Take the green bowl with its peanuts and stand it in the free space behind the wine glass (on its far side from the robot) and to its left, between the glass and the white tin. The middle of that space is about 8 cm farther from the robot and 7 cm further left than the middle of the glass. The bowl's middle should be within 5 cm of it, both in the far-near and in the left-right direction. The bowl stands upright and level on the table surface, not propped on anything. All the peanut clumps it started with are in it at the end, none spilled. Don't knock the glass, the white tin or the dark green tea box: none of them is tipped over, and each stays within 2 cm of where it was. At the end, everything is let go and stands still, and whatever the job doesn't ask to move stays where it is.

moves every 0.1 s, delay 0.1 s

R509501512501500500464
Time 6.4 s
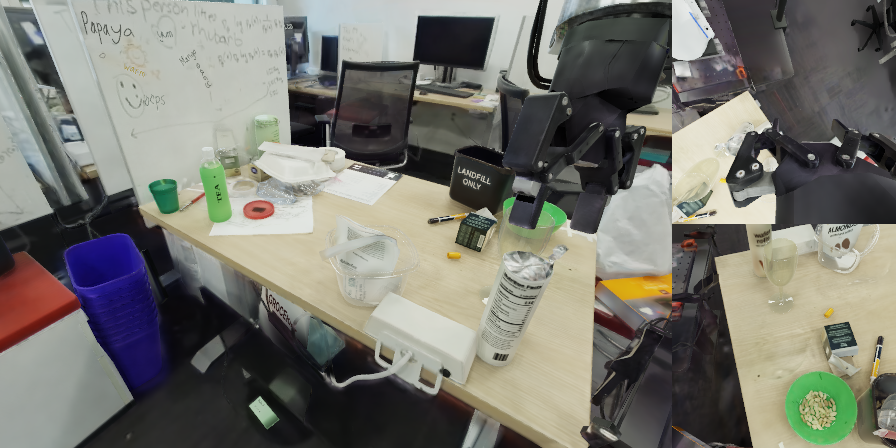C533 R551544307486593466410473464090e654439267

R518503524501500500464
R521503528502500500467
R526504535502500501477
R529504537502499501486
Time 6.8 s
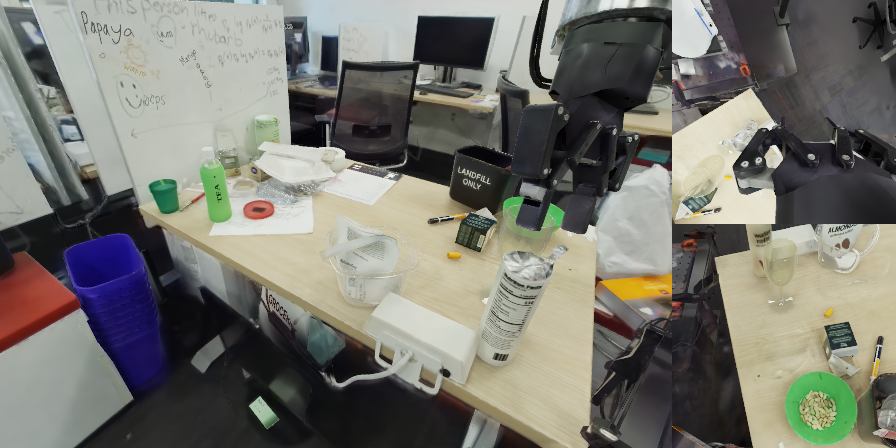C533 R554545312485593467410474465063e654439267

R528503534502499501495
R530503535
R531503536503499501500
R529503533503499500500
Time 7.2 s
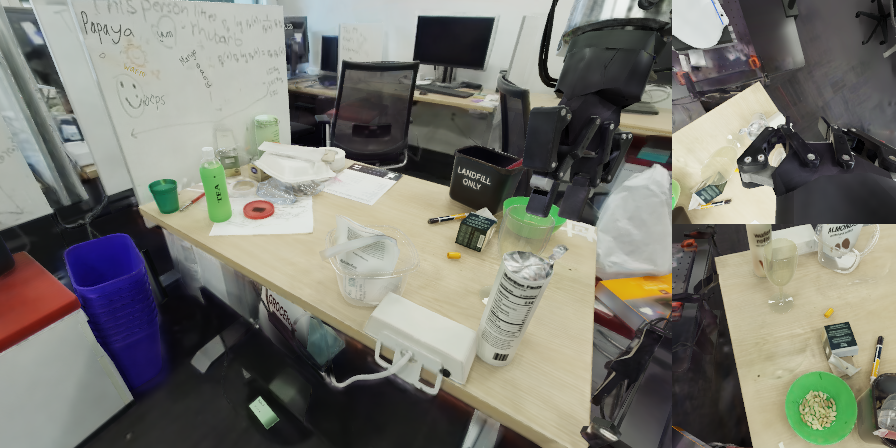C533 R561546322484594469410474465054e655439268

R530504534
R531504535503498500500
R528504533
R529506535502498501500
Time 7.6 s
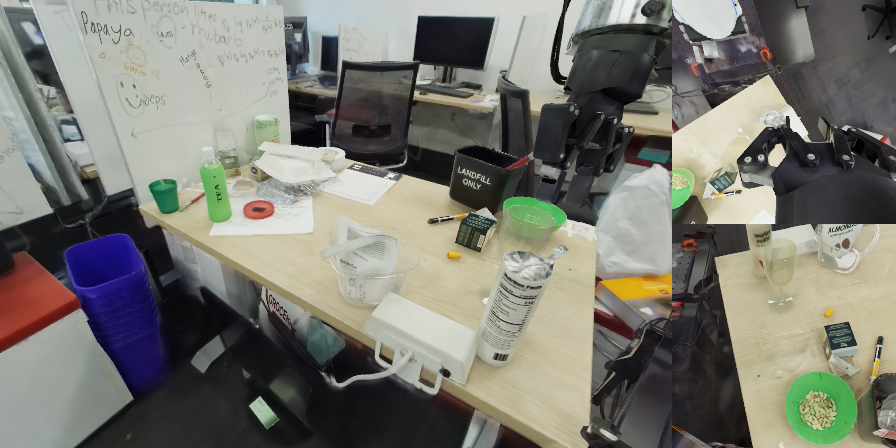C533 R569547332484595471410474465054e655439268

R529507537
R527507535502499500500
R527507538
R526507541503499500500
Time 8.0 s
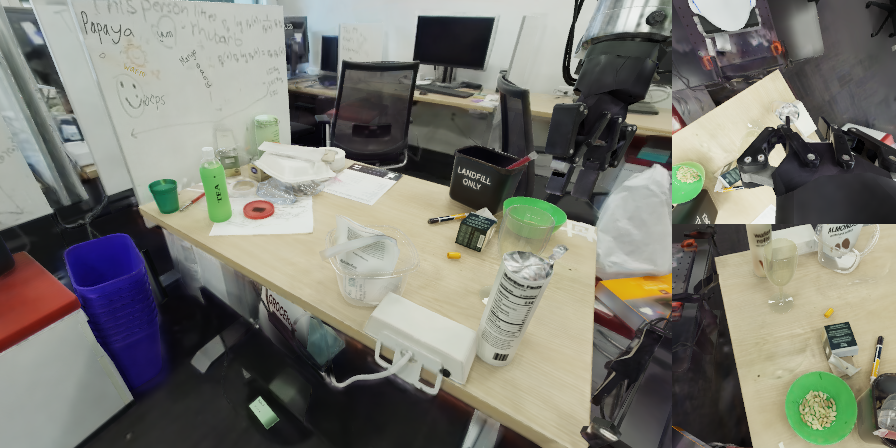C533 R578549341484595472410474465054e654439270

R523505539503499501500
R525506541503499501500
R526507543503499500500
R524506540503498500500
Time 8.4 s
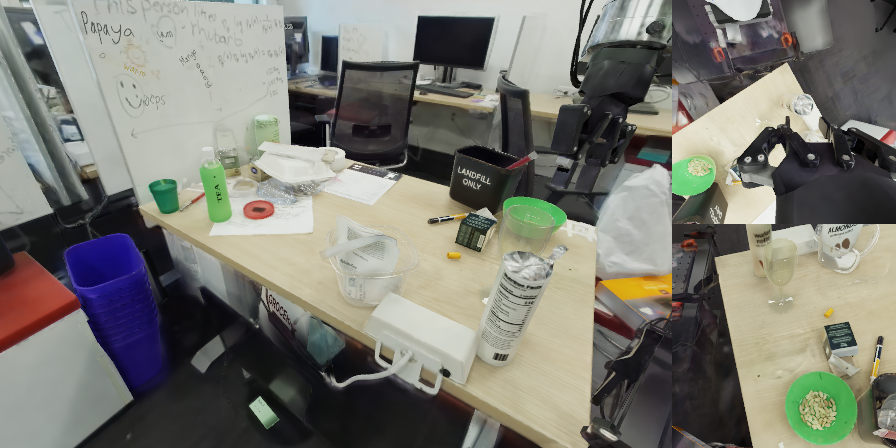C533 R586552352482595475410474465054e652438274

R525507542503498500500
R526508544503498500500
R524508541503499500500
R526509542503499500500
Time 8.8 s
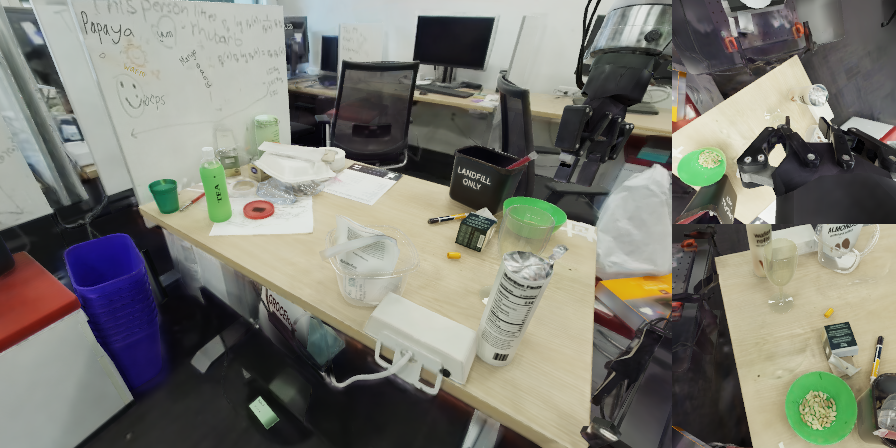C533 R593553360482595476410474465054e651438277

R527509543503499500500
R525508540503498499500
R526509542503498499500
R527510544503498499500
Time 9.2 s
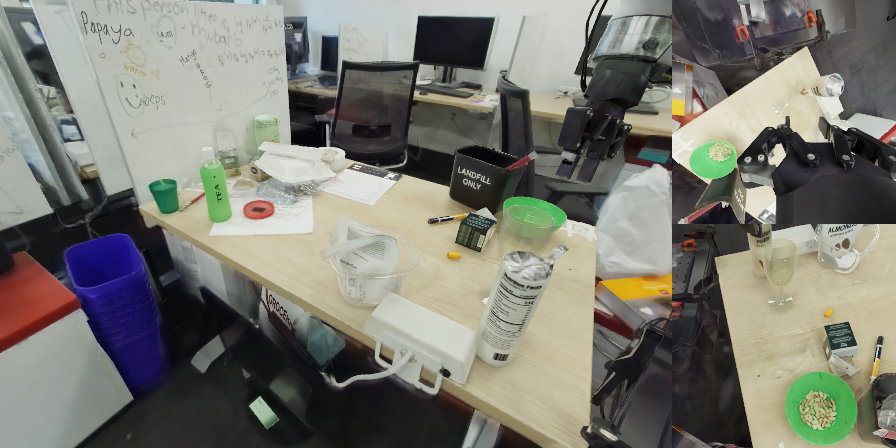C533 R601556371481596479410474465054e648438284

R525510541503498500500
R527511543503498500500
R528512544503499500500
R525511541
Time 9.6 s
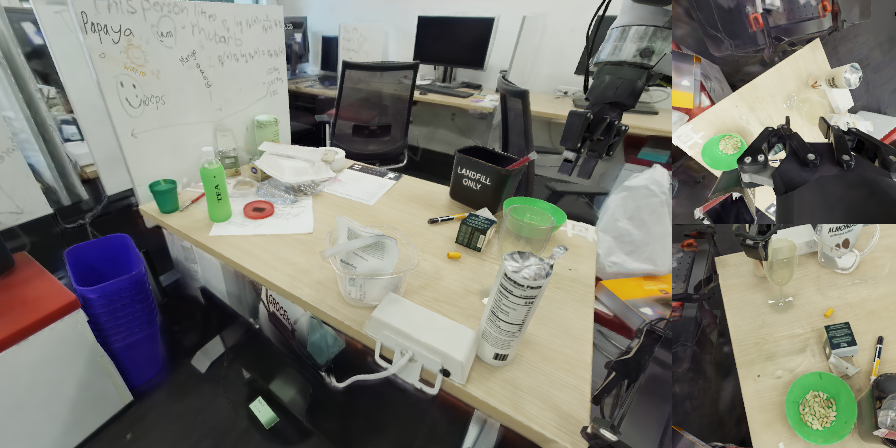C533 R608559380481596481410475464054e645438290

R525511542
R524512544503499501500
R521511541503499501500
R523513542503499501500
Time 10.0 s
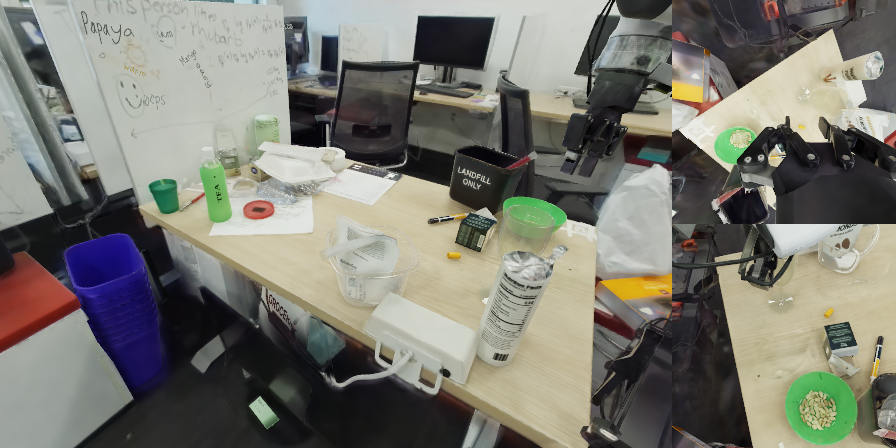C533 R616563390482597483410476464054e643440297

R524514543
R522513541
R524514543503499501500
R525516544503499501500
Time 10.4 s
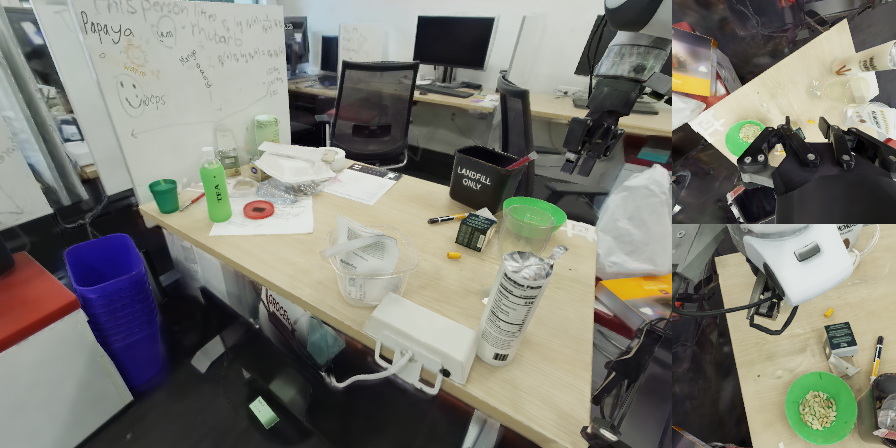C533 R623566399482597484410477463054e640442305

R523514541503499501500
R524515542503499501500
R525516544503499502500
R522515541503499502500
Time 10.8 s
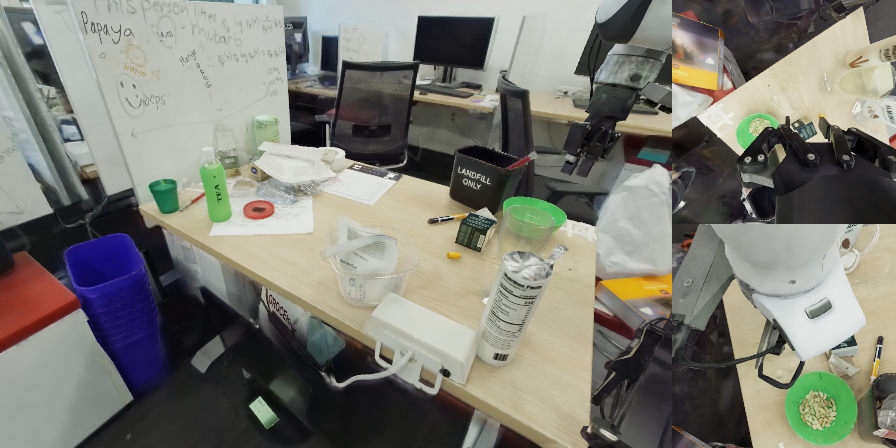C533 R631571410481597486410477463054e638446315

R524517542503500501500
R525519543503499501500
R522517541503499501500
R523519542503499501500
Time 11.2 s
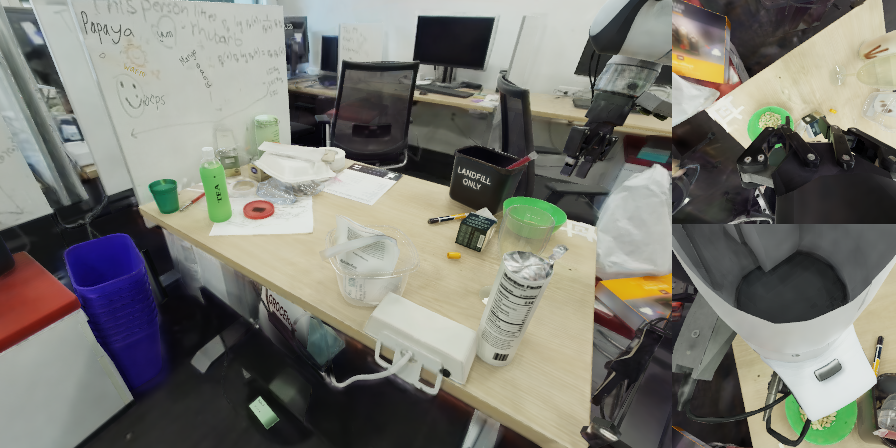C533 R638576419480597488410477463054e637452324

R524521543503499501500
R521519540503499501500
R521522541
R521523542
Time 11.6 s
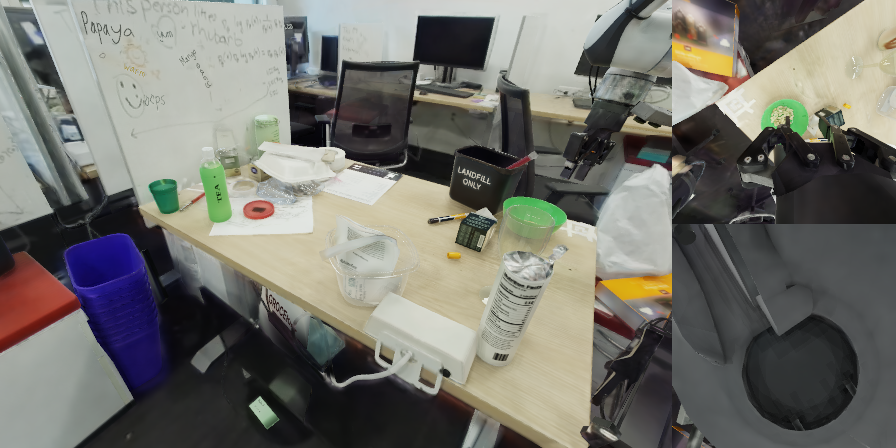C533 R646582428481598490410478463054e637458332

R518521539
R519524539
R517525536
R515523533500498503500
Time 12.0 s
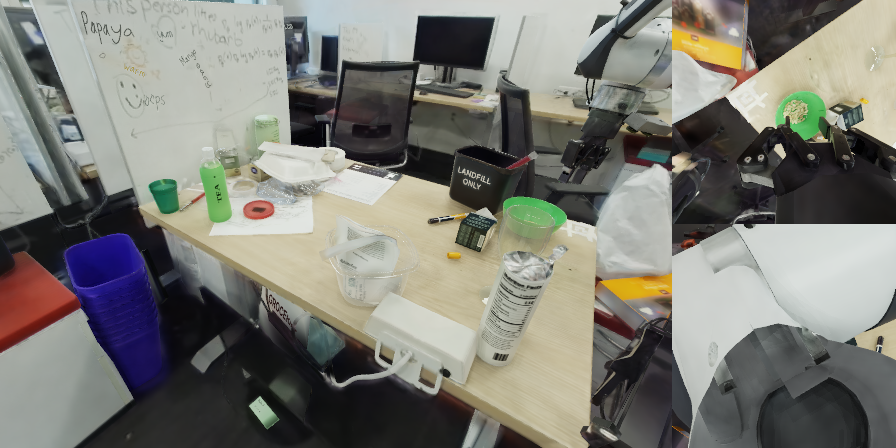C533 R651588436481598492409480463054e639465339

R510517526499498503500
R507515521499498503500
R503513518499498503500
R502512516500498503500
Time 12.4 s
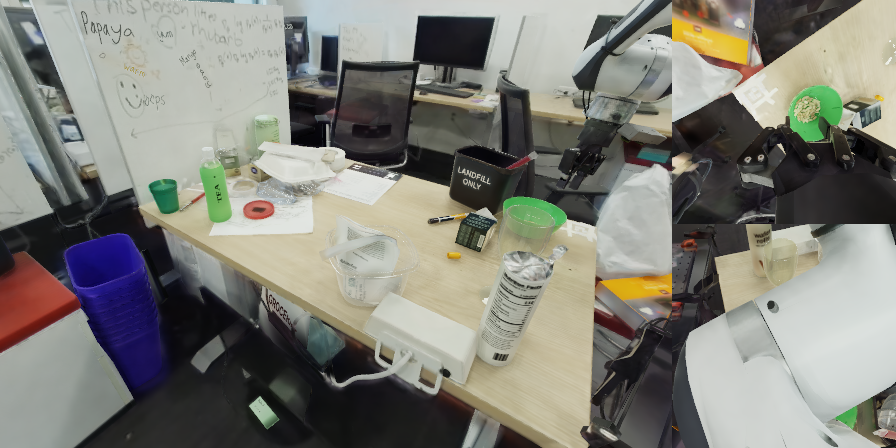C533 R656595442481598491409480463054e640472346

R501511514
R501509512
R501507511
R501506510
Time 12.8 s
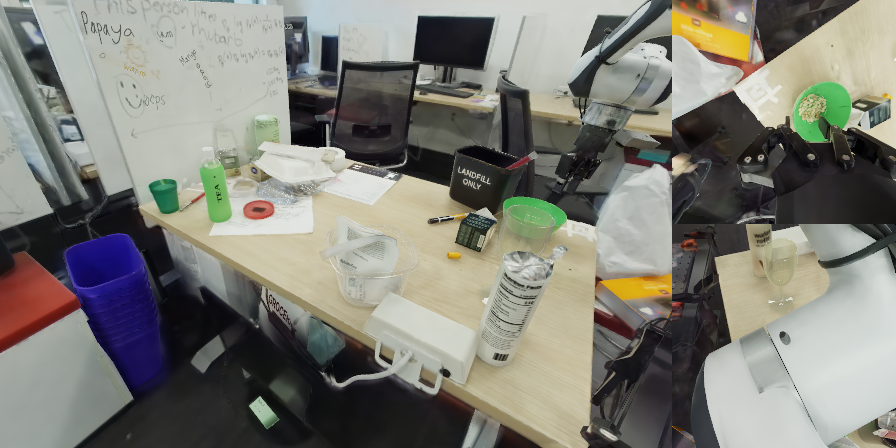C533 R657599445481598491410479463054e641477349

R500506510
R500506509
R500503508
R499501507
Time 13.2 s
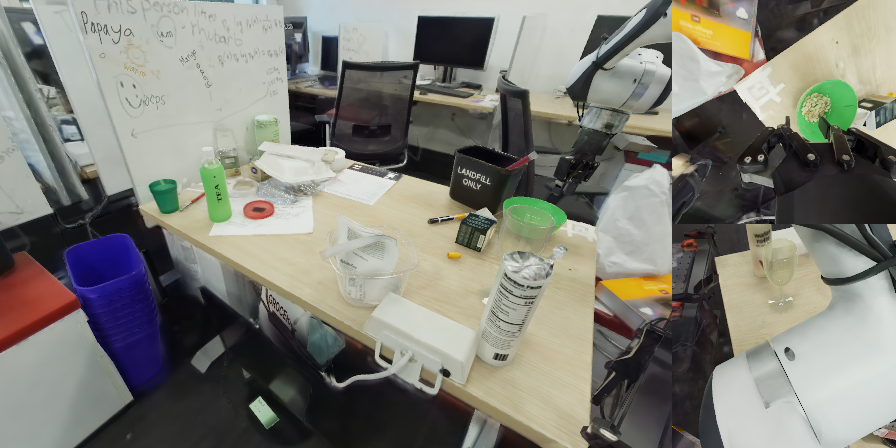C533 R658601446481598491410480462054e642479350

R498499506
R498497505
R497497504
R498497503
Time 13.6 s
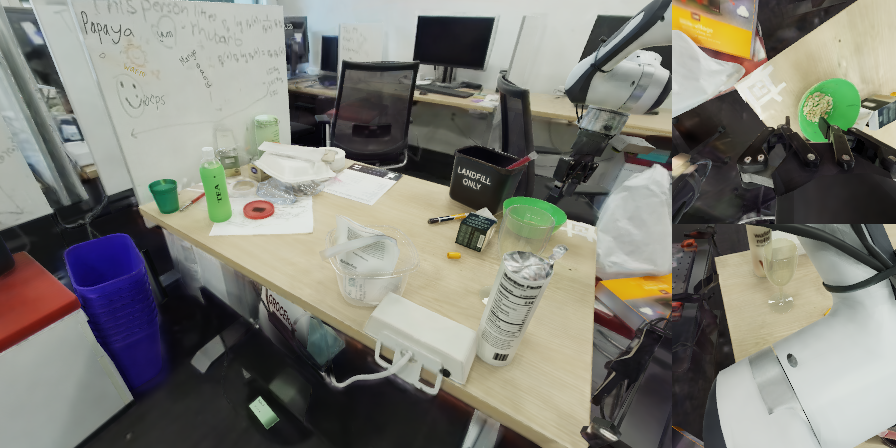C533 R658602447481598491410479462054e642480351

R498497503
R499498502
hold
hold
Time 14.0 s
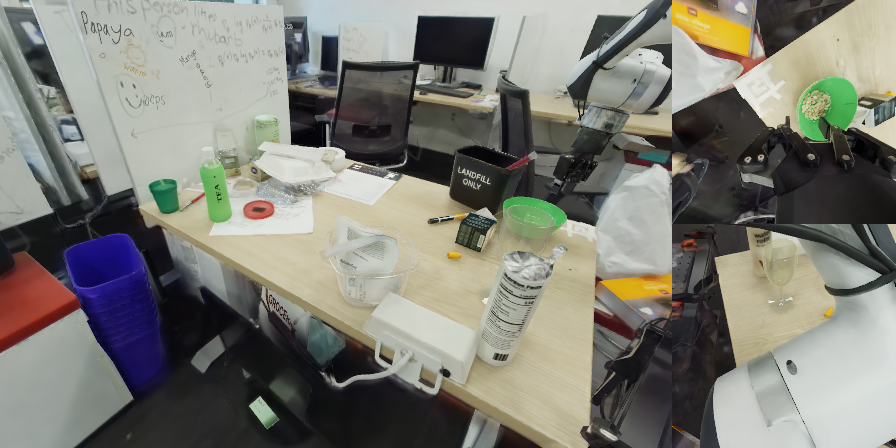C533 R658601447479597491411477461054e643480351

hold
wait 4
R499510498
R498520497
R498520497
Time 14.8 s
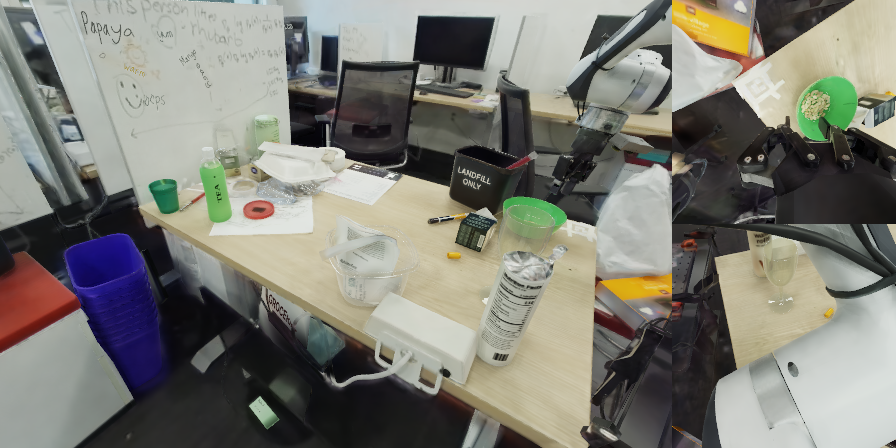C533 R657602447478597491411477461054e643481351

R498524498
R499523501
R499521503
R500517503
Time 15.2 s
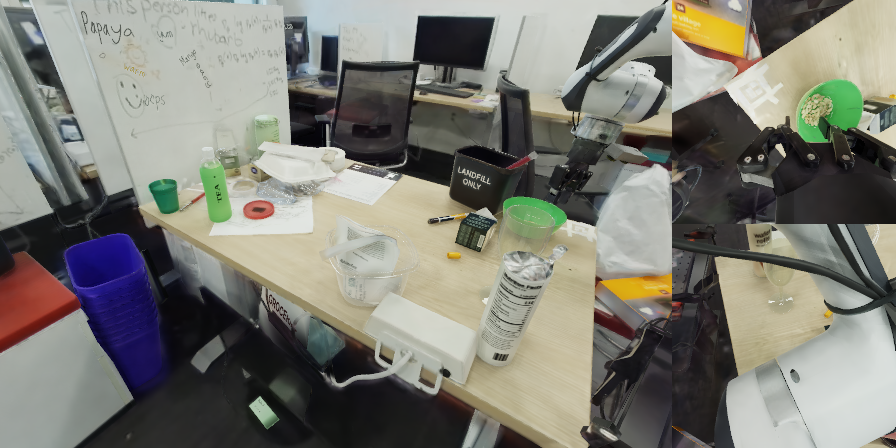C533 R656609445478597489411475462054e643484353

R500514504503501499500
R500512504503501499500
R500511504
R500511504
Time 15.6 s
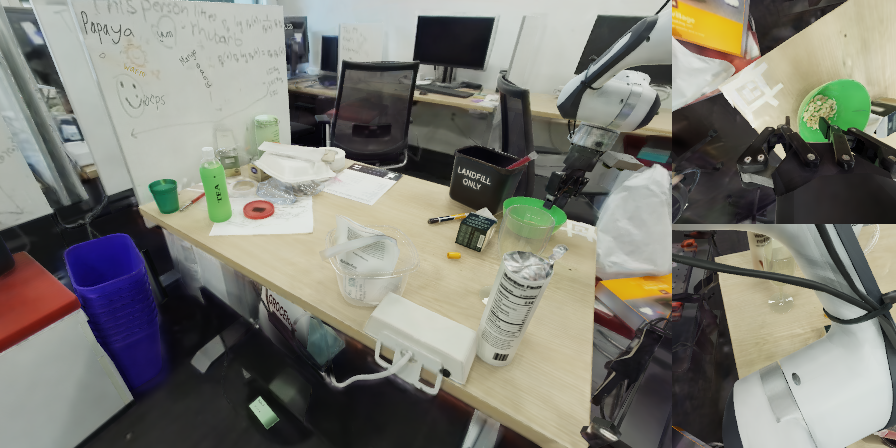C533 R655613445478597489411476462054e642486353

R501512503
R501511504
R502508504
R502505504
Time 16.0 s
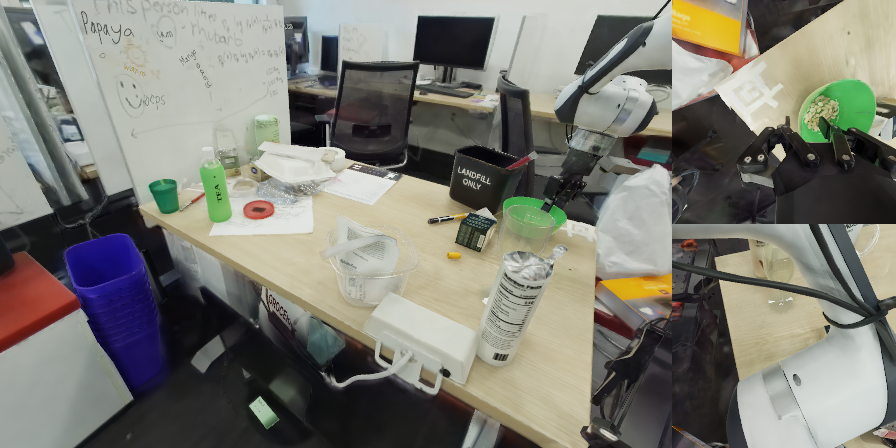C533 R654615445478597489411476462054e642487354

R502503505
R502502505
R502501505
R502502503
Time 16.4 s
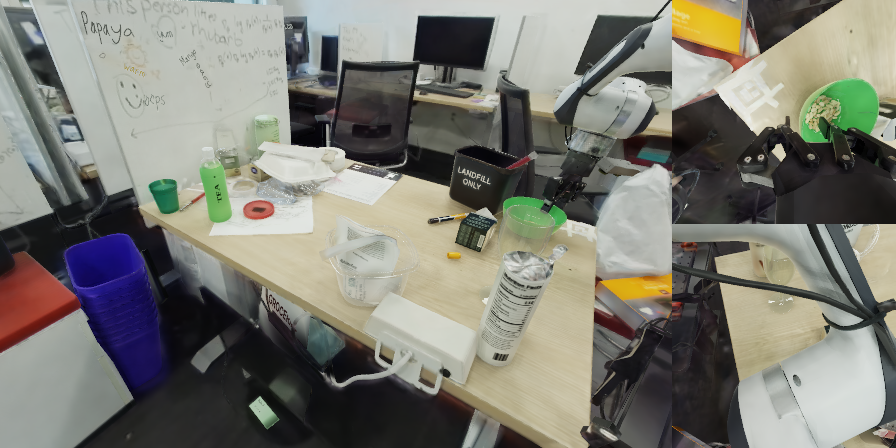C533 R655615445478597490411476462054e642487354

R501501501
hold
hold
hold
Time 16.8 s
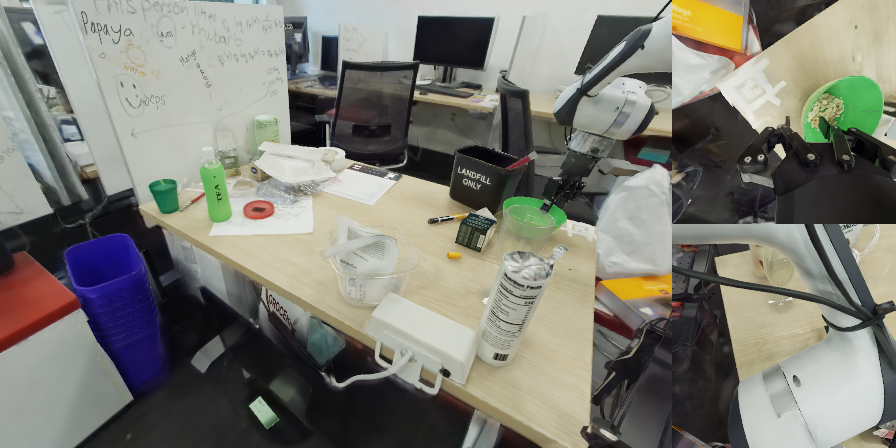C533 R655616446479597492410477462054e642487354

hold
R500500498
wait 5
R500499499500500500460
R500499499500500500460
R500499499500500500460
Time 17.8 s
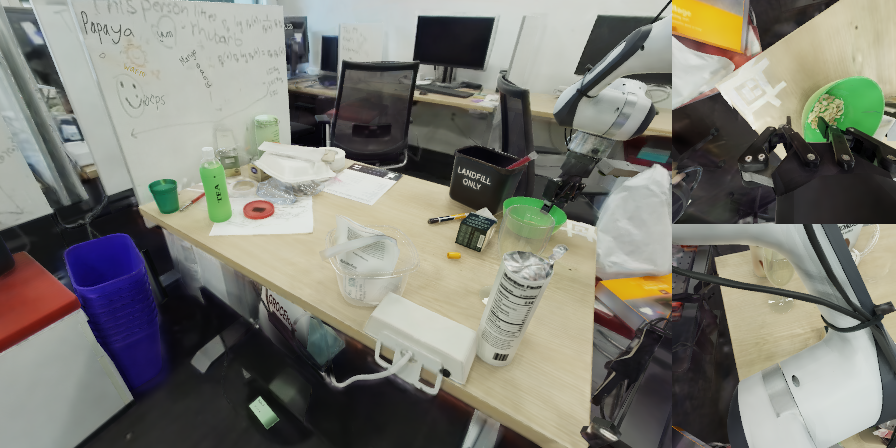C533 R655616446479597492410477462046e642487354

R499498500500500500460
R499498500500500500468
R499498500500500500477
R499498500500500500487
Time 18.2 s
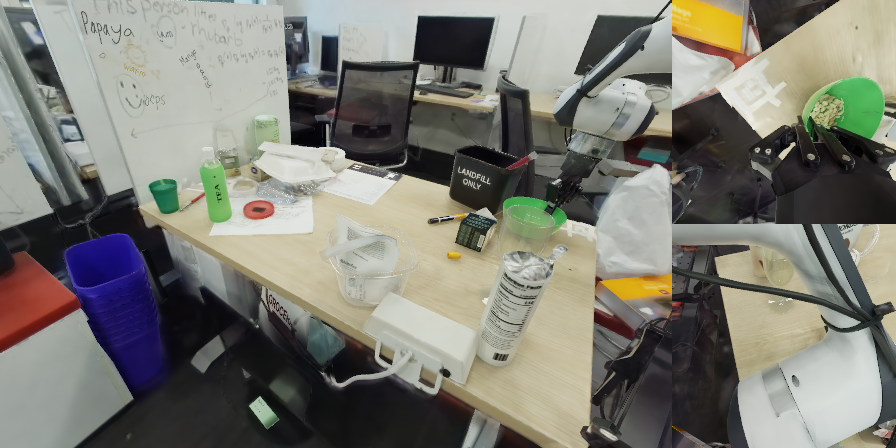C533 R655616446479597492410477462005e642487354

R499498500500500500495
R500498500500500500495
R500498500500500500495
hold
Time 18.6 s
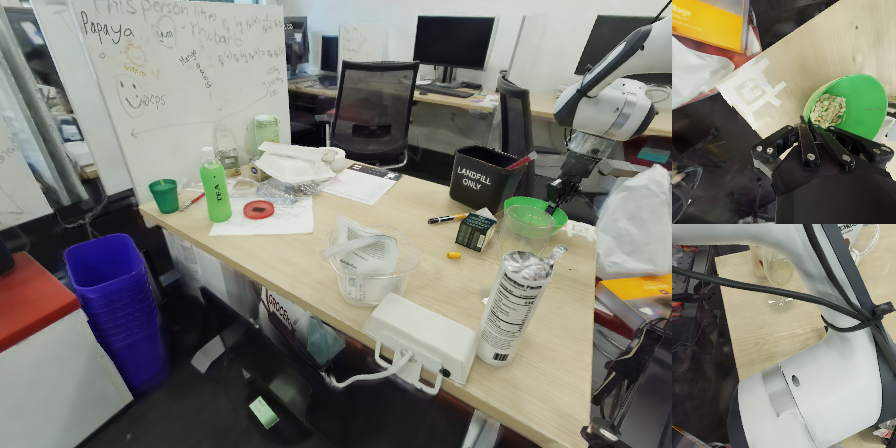C533 R655616446479597492410477462005e642487354

hold
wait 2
R501495496
R502489493
R505479488
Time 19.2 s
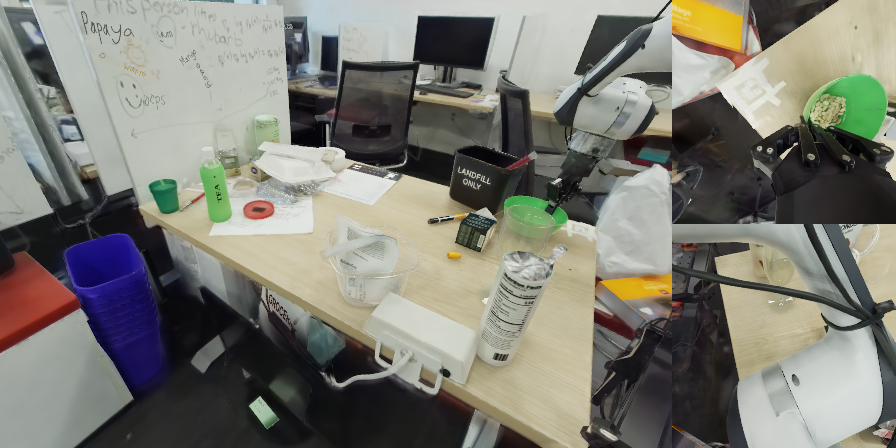C533 R655615446479597492410477462005e642486353

R508471483
R511466477
R513463472
R510473476
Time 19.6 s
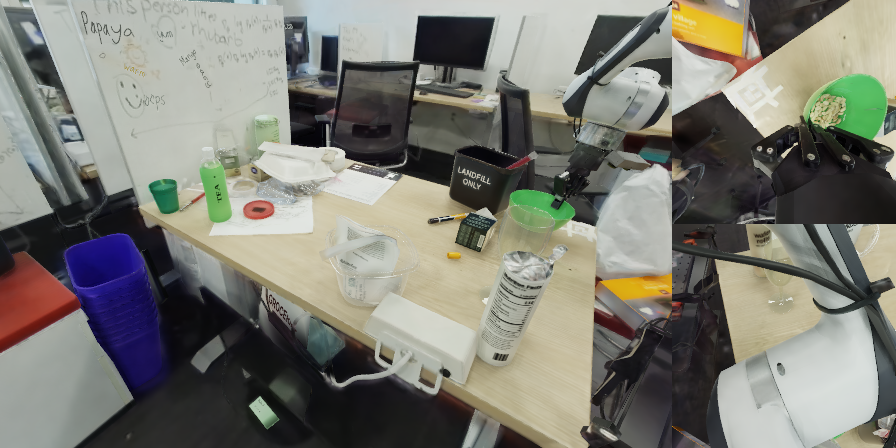C533 R657607442478597493410477462005e643480350

R507483482
R504493488498499498495
R504499493498498497495
R504502496498498497495
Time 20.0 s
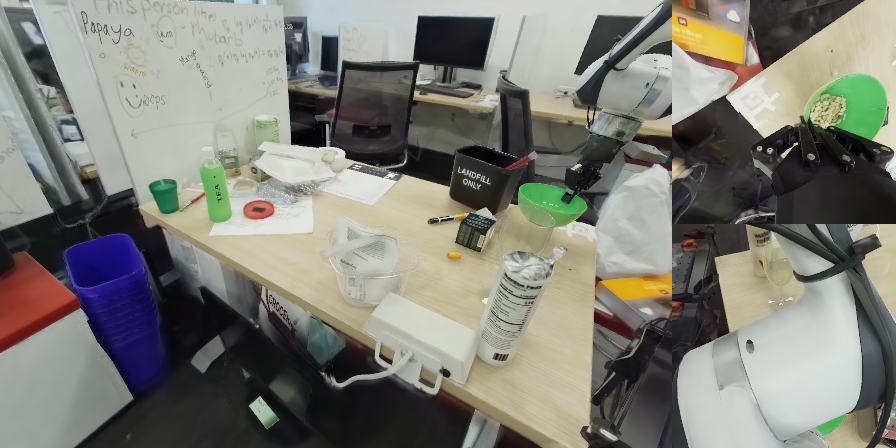C533 R657603439477597493410476463005e643474347

R505502498498499497495
R505501499
R504500500
R502501501
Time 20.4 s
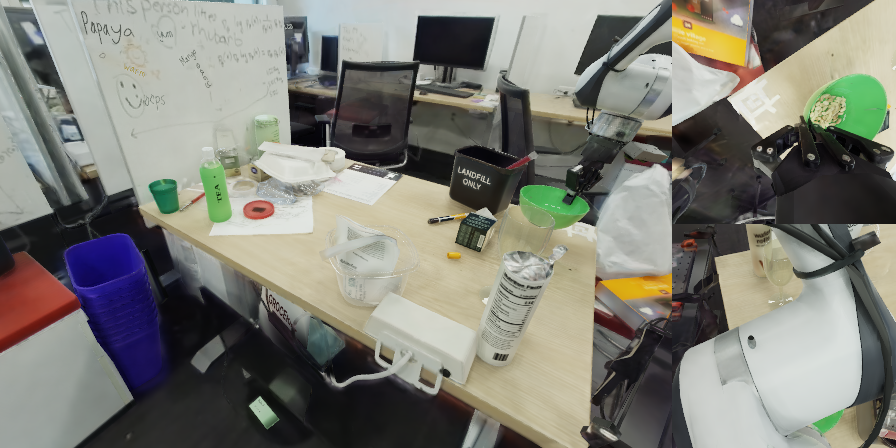C533 R658603438479597492411478461005e642474347

hold
hold
hold
hold
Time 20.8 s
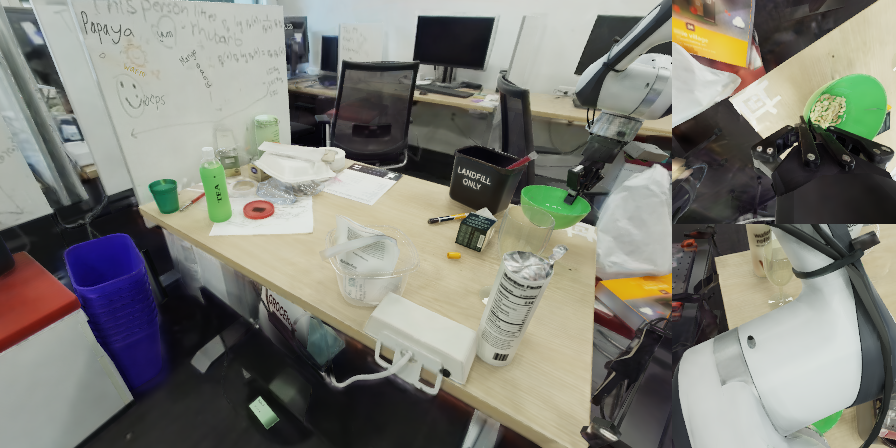C533 R658603437479597491410477462005e642474347

R500501502
R500501503
R500501503
R501501503
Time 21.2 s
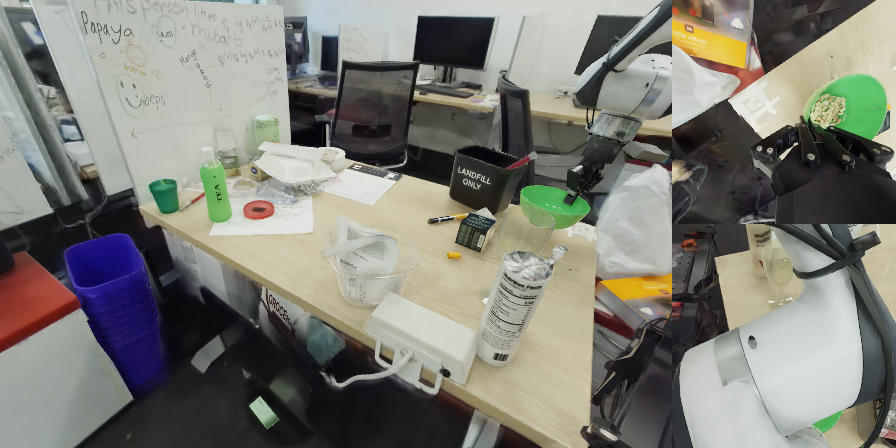C533 R658603438479597491410477462005e642474347

R501500502
hold
hold
hold
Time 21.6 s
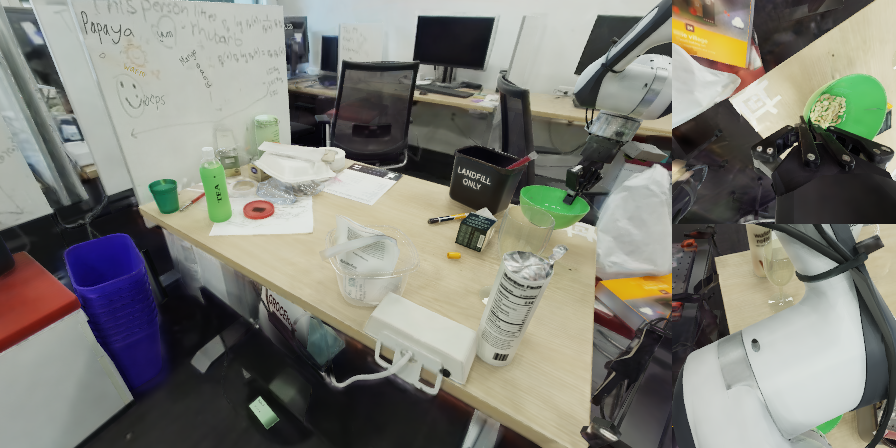C533 R658603438479597491410477462005e642474347

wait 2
R490494495500496500495
R480489491500493500495
R470483488501490500495
R462477485501488501495
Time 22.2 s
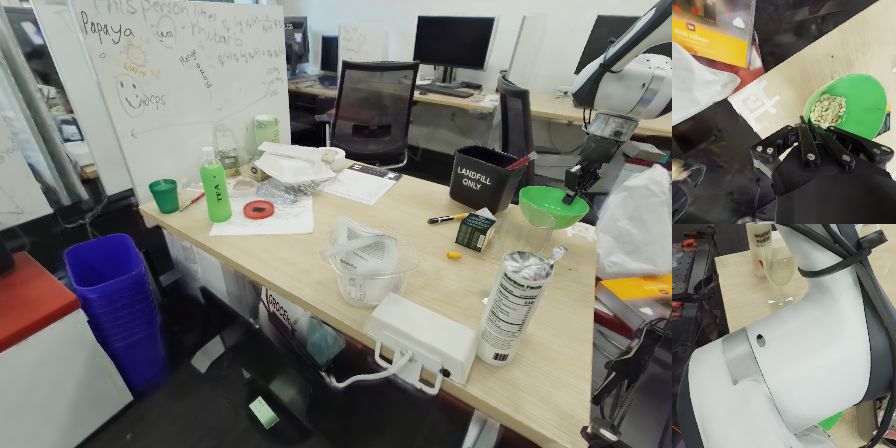C533 R656603438481598489411478459005e641474347

R459474481501487502495
R459473477501487502495
R460474476501487502495
R461475475501487502495
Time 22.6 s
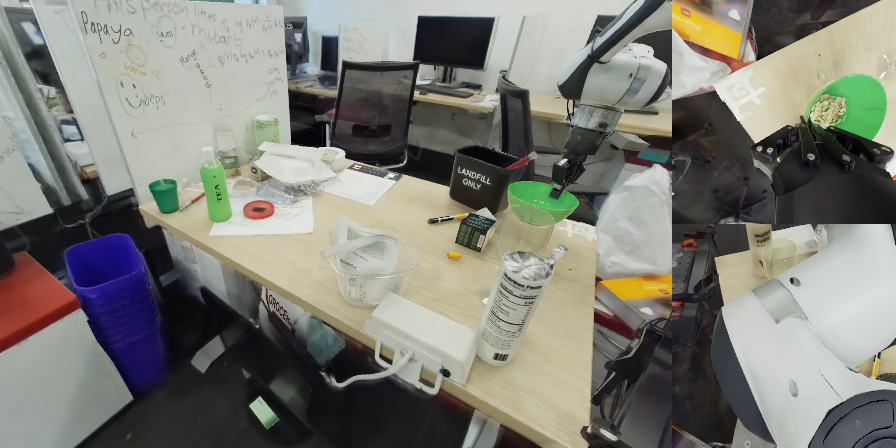C533 R644597436483598487416479450005e637470344

R461476475501486503495
R460477476501486503495
R460478477501486503495
R460478478501486502495
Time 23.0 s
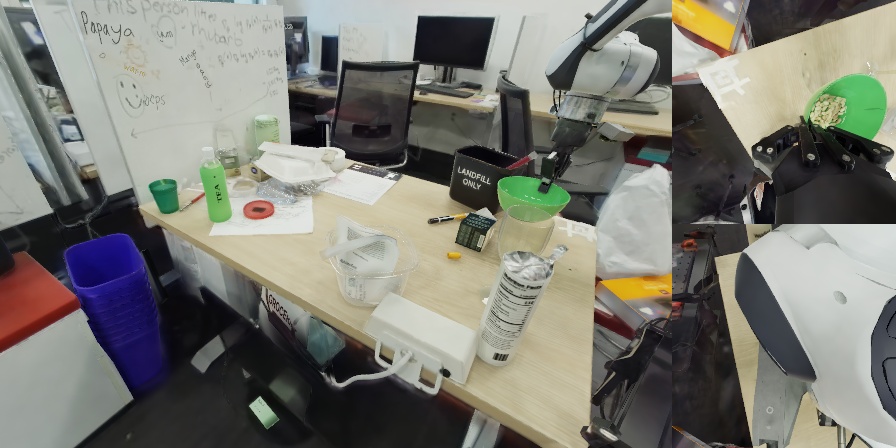C533 R634592433484598486421479442005e634466340

R460480479501486502495
R459481480501486502495
R459482481501486503495
R459484482501486503495
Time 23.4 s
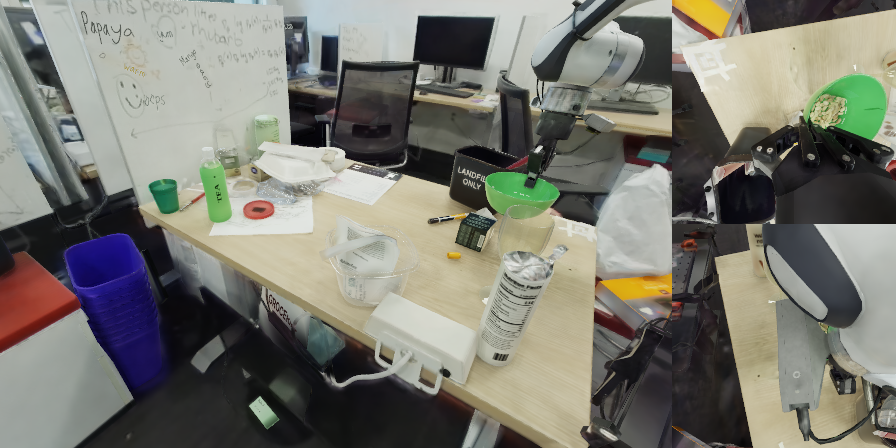C533 R621587430486598484429479433005e630463337

R459486484501487503495
R459487485500487502495
R458489487500487502495
R457491491501486502495
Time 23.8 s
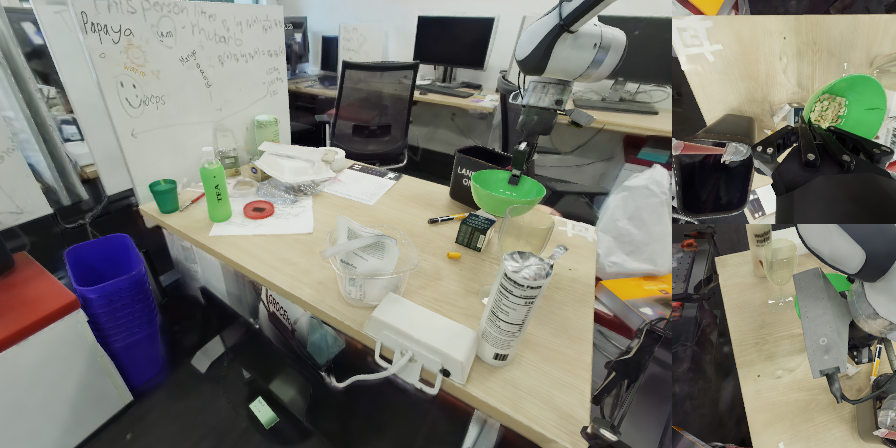C533 R610585428487598482436478426005e628462335

R456494494501487502495
R457498496501487502495
R458504498500487502495
R459511500500486502495
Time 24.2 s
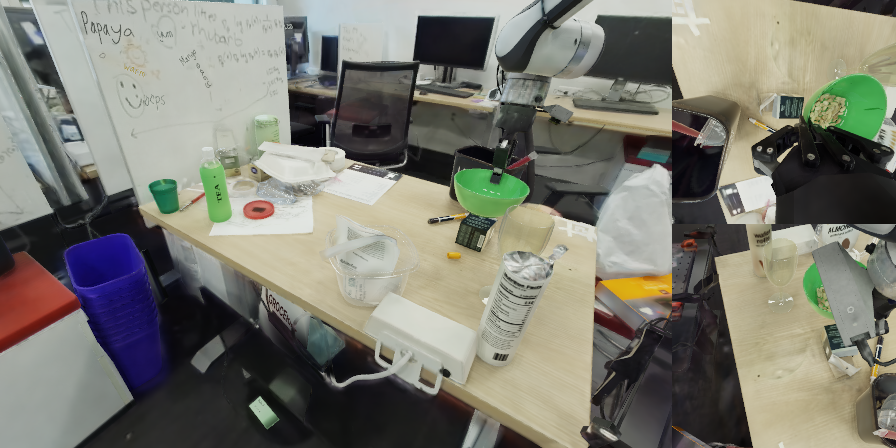C533 R597584426488598481444478420005e624463334

R461519501500486502495
R462524500500486501495
R465529497500486501495
R467531495501486502495
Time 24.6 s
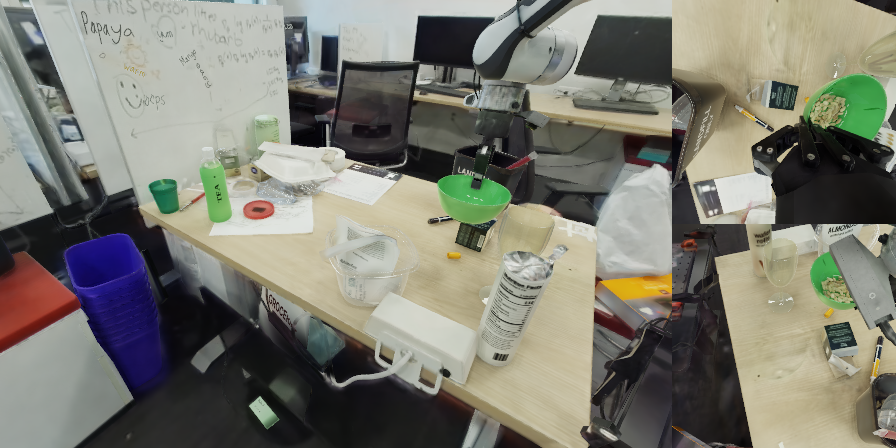C533 R587588425491597479453477415005e620467336

R471532490501485502495
R474532488502485502495
R477531484503485503495
R479529480503486503495
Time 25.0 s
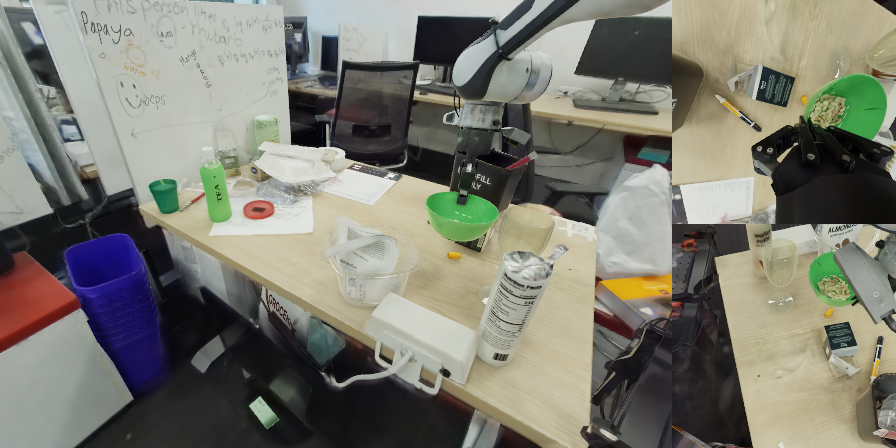C533 R579597421494597477463476410005e616471338

R482528474503486503495
R485526470503486503495
R488524466503488503495
R491520465503491503495
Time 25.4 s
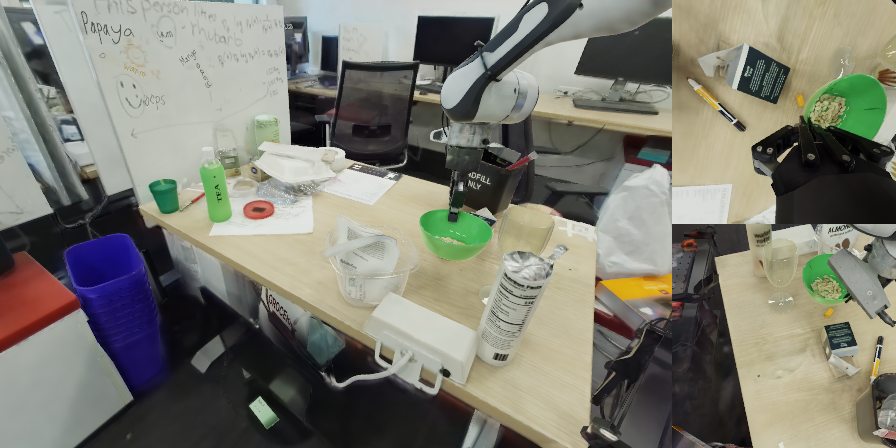C533 R574606414496597476473476407005e613473338

R495514472502494502495
R497510474502495502495
R498506477503496503495
R498504479503497503495
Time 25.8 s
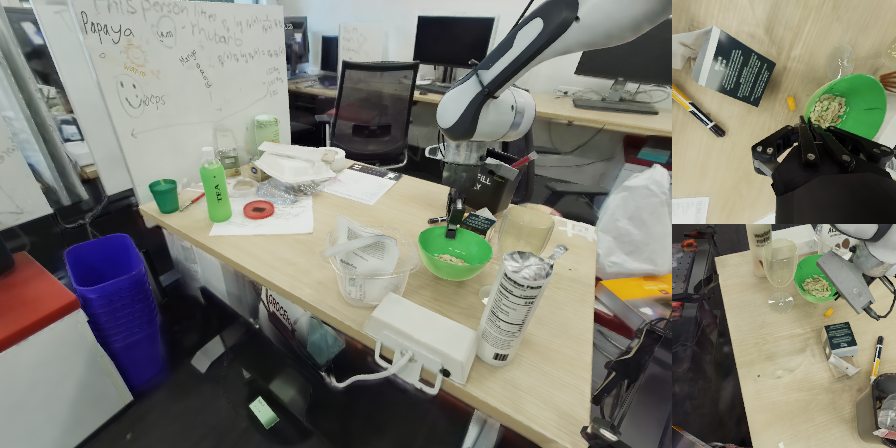C533 R572612406497597475477475406005e611473337

R499502480503497503495
R499500482503497503495
R498499485503498503495
R498500488503498504495
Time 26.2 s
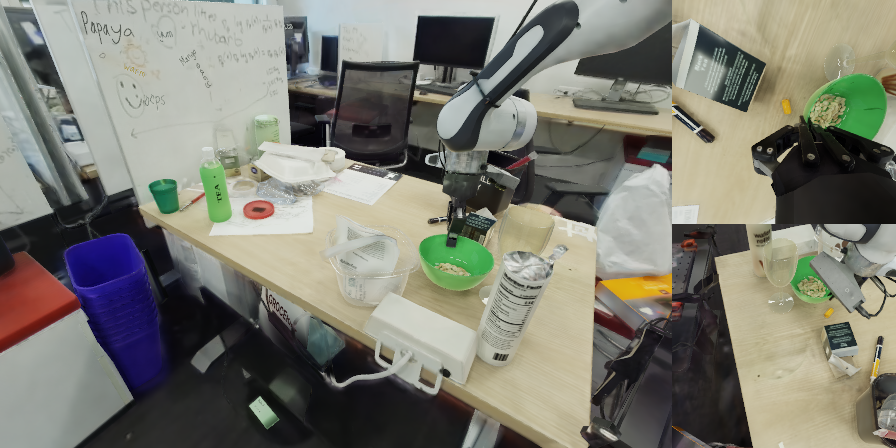C533 R572615403498597476477476406005e611473337

R498501489503498504495
R498503490502498504495
R497502491502498504495
R496500493502498504495
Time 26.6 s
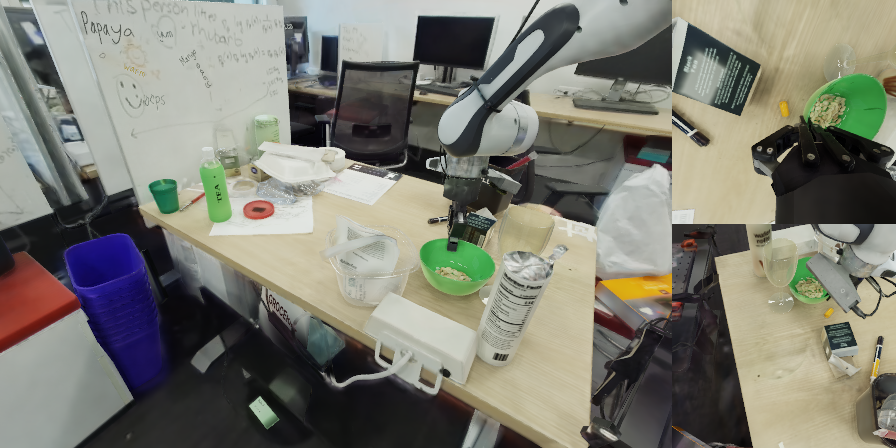C533 R572617401498597476478476406005e611473337

R496499495502498504495
R496499495502498504495
R496499495502498504495
R496499495502498504495
R497499495502499503495
